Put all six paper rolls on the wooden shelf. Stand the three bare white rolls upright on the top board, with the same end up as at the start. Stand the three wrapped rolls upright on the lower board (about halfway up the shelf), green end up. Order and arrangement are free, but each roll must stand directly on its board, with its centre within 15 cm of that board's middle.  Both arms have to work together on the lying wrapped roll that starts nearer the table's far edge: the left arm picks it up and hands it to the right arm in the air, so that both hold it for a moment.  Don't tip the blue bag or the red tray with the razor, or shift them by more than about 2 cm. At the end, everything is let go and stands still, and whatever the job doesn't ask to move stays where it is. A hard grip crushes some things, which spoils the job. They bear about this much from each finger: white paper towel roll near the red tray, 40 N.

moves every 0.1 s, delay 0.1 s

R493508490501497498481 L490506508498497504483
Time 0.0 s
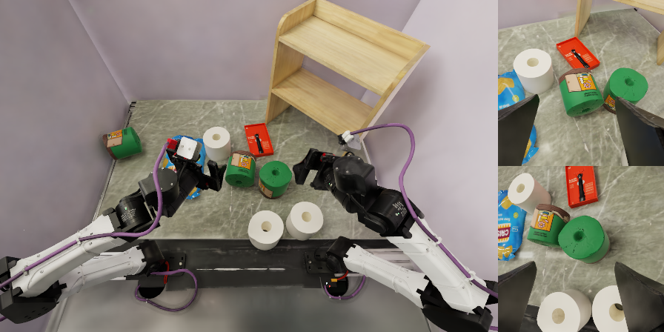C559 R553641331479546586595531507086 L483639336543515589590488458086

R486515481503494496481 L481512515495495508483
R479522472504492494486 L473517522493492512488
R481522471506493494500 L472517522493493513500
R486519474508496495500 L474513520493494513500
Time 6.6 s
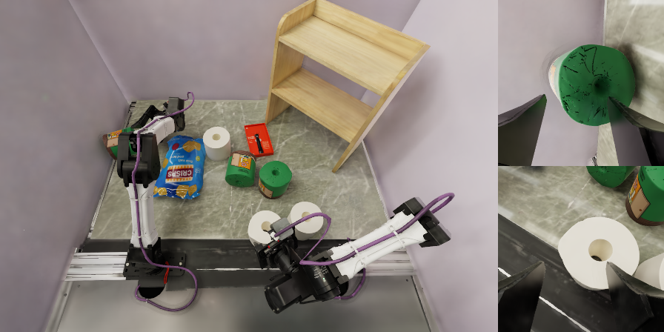C559 R521674290453539580586498551068 L395691403411535529536593499070

R486524520
R486529520
R484524511500496502500
R485521506500495503500
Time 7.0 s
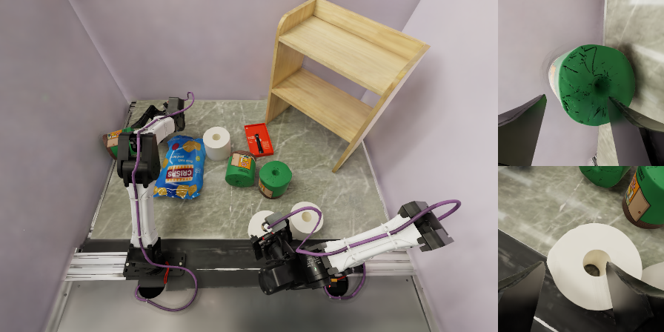C559 R519681298458540582588496548068 L395691403411535529536593499070

R487519502500495503500
R491521502500496502500
R493522503
R495522503
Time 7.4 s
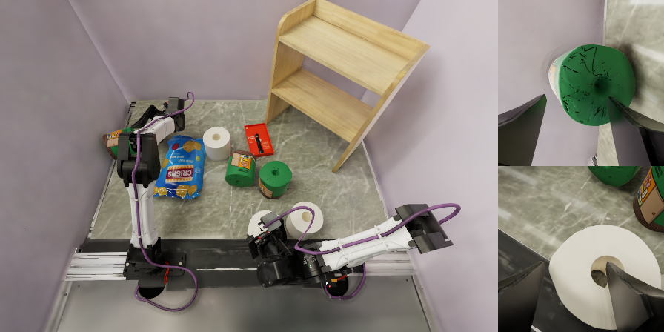C559 R516687299454539580586497551068 L395691403411535529536593499070

R496516501500498501460
R499514500499498500460
R499511498498498500460
R501511498498498500460
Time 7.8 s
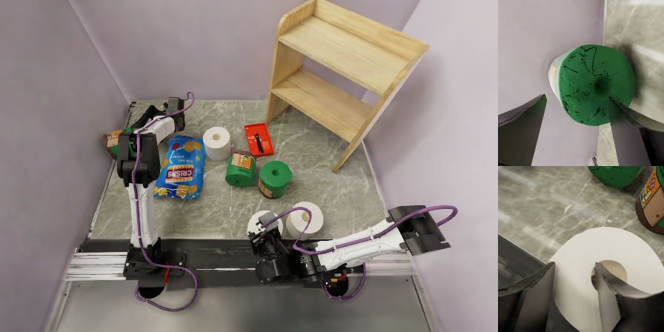C559 R515688300454537581586497550042 L395691403411535529536593499070

R501511497498498500460
R501511497498498500460
R502498498
R502486498
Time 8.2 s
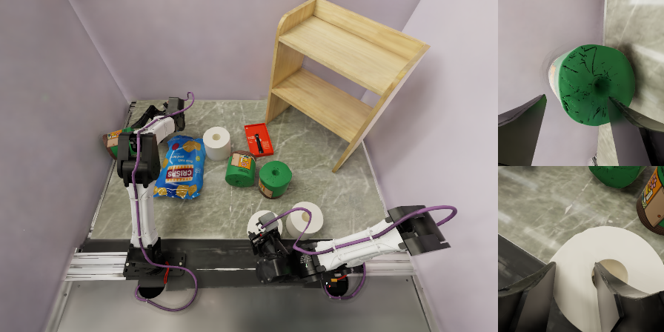C559 R515688300454536581586497550041 L395691403411535529536593499070

R502468498498499499490
R502451498
R501444500
R503447502
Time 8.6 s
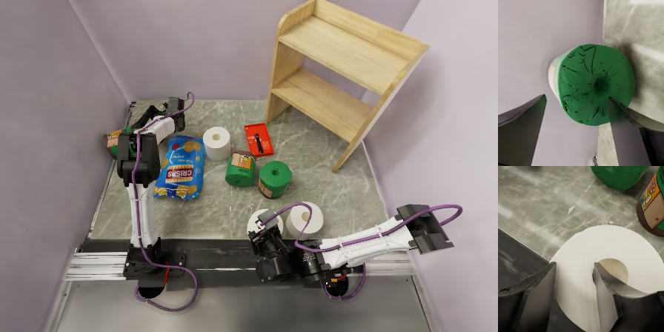C559 R514682299452539579585499552040 L395691403411535529536593498070

R507468503
R508483503502501497490
R507489503
R504488503
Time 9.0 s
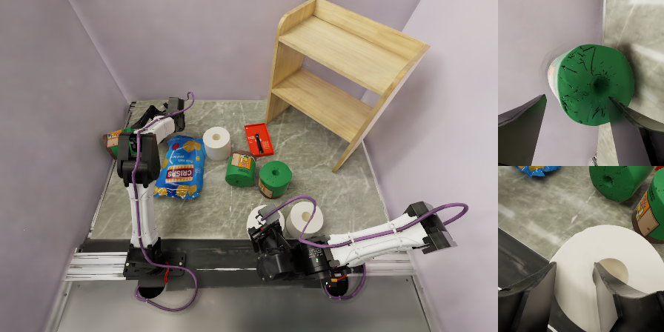C559 R514674299453540578585497553040 L395691403411535529536593498070

R503486503501502502490
R502485503501502503490
R501485503501502503490
R500488503501502503490
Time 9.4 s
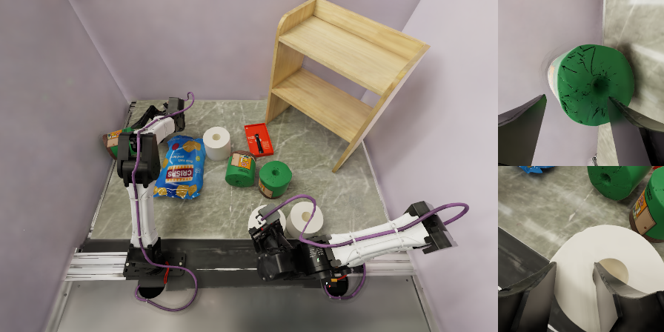C559 R515673299453541578585497553040 L395691403411535529536593498070

R501493503502502502490
R501498503
R502499502
R501499503
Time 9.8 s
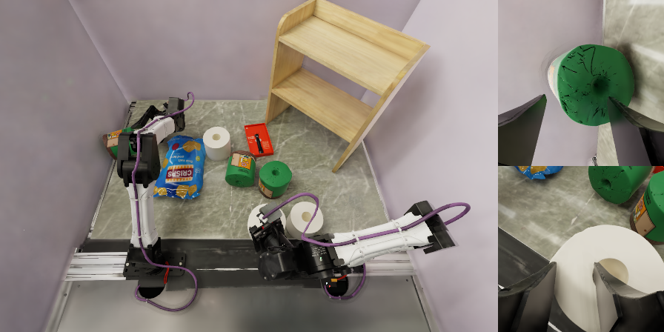C559 R515671299453540579585498552040 L395691403411535529536593498070

R501500502
hold
hold
hold
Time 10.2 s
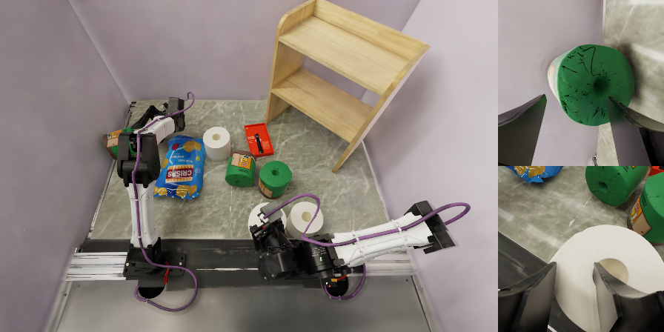C559 R515671300453539580586498551040 L395691403411535529536593498070

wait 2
R504489508501501500490
R508476517503502501490
R513457528506503502490
R516441535508503502490
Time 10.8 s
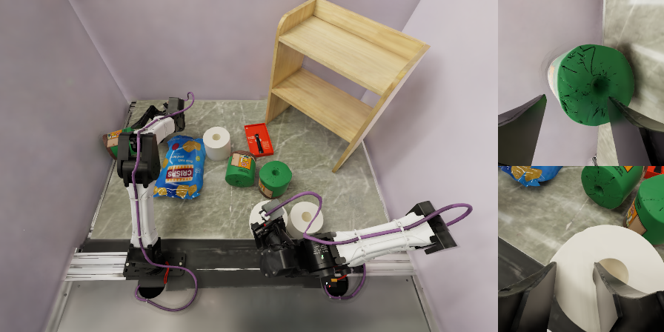C559 R517668303455537581587498549040 L395691403411535529536593498070

R515432537510502502490
R514430537510501501490
R512434535510499499490
R509435533510497499490
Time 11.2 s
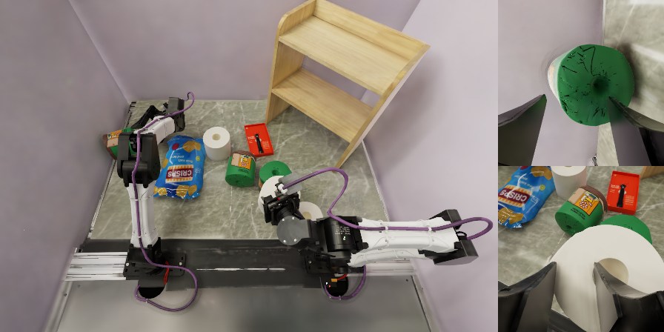C559 R524649316463527589592498539040 L395691403411535529536593498070

R507434533510496499490
R505432533510495500490
R504430533510494501490
R502431534511493502490
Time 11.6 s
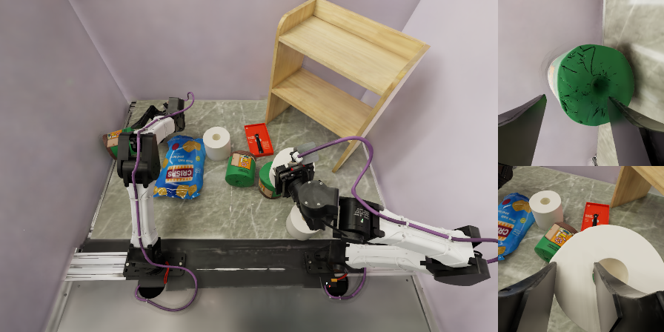C559 R532631329471519594595495530040 L395691403411535529536593498070

R501434536511493501490
R500436538511492501490
R499435540511491502490
R498434541512491503490
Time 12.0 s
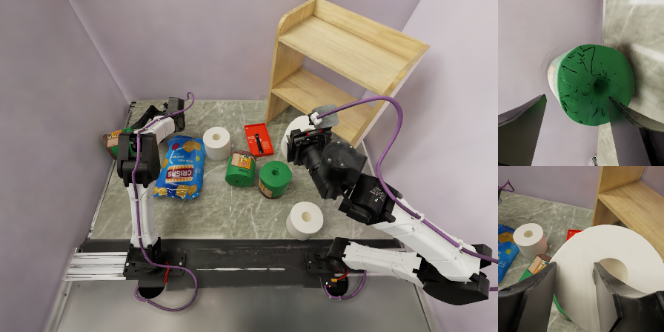C559 R540613343478512597597493523040 L395691403411535529536593498070

R499435542513490503490
R498436543513490503490
R499437546513490504490
R498436547513490504490
